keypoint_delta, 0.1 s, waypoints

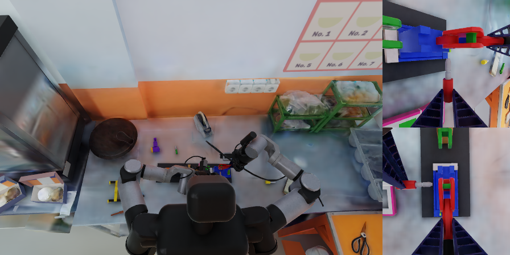R 236 1189 477, -38 93 1, 0 -1 100, 14. L 175 1220 406, 67 68 29, 71 -70 0, 14. Camera 1320, 1 85 53, 100 -1 0

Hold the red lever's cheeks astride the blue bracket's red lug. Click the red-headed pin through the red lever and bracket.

R500502499500501515501501487 L500499499490510501510491500
